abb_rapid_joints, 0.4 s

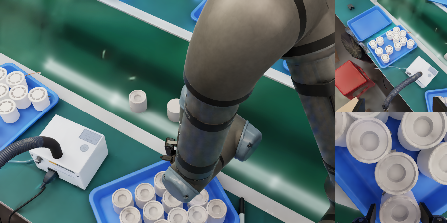R joints -63 -127 -138 -5 90 -123, 406 -164 49, 0 0 -100, 49 87 0, 62. L joints -43 -53 -110 -85 71 43, 371 301 627, 47 3 -88, 1 -100 -3, 87. Camera -74 65 1057, 54 -18 -82, -32 -95 0
T_ROB_R: MoveAbsJ [-62.7,-127.5,-137.9,-4.8,89.9,-123.0], vmax, fine, tool0;
T_ROB_R: g_MoveTo 62.4;
T_ROB_L: MoveAbsJ [-43.3,-53.1,-110.0,-85.3,71.1,42.5], vmax, fine, tool0;
T_ROB_L: g_MoveTo 87.3;

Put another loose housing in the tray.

T_ROB_R: MoveAbsJ [-63.1,-114.6,-135.8,-19.7,89.9,-124.7], vmax, fine, tool0;
T_ROB_R: g_MoveTo 87.5;
